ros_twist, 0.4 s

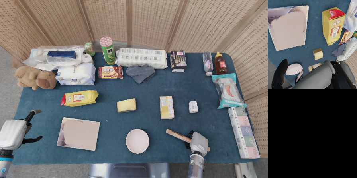R 274 -317 12, 18 44 -88, 93 -36 1, 23, tips -23 100 108, -47 125 132, -43 84 83, -61 79 77, -73 80 61. L 296 389 222, 36 -52 -77, 92 6 38, 99, tips 21 74 137, 30 162 139, 29 76 82, 46 81 73, 59 83 56. Camera 231 -15 860, 37 1 -93, 4 -100 1

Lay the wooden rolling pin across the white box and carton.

right_twist: {linear: {x: 0.035, y: 0.007, z: 0.082}, angular: {x: 0.00, y: 0.02, z: 0.08}}
right_gripper: {position: 0.000}
right_thumb: {thumb_x: 0.000, thumb_y: 0.000, thumb_z: 0.000}
right_index: {index_x: 0.000, index_y: 0.000, index_z: 0.000}
right_middle: {middle_x: 0.000, middle_y: 0.000, middle_z: 0.000}
right_ring: {ring_x: 0.000, ring_y: 0.000, ring_z: 0.000}
right_little: {little_x: 0.000, little_y: 0.000, little_z: 0.000}
left_twist: {linear: {x: 0.000, y: 0.000, z: 0.000}, angular: {x: 0.00, y: 0.00, z: 0.00}}
left_gripper: {position: 0.099}
left_thumb: {thumb_x: 0.000, thumb_y: 0.000, thumb_z: 0.000}
left_index: {index_x: 0.000, index_y: 0.000, index_z: 0.000}
left_middle: {middle_x: 0.000, middle_y: 0.000, middle_z: 0.000}
left_ring: {ring_x: 0.000, ring_y: 0.000, ring_z: 0.000}
left_little: {little_x: 0.000, little_y: 0.000, little_z: 0.000}
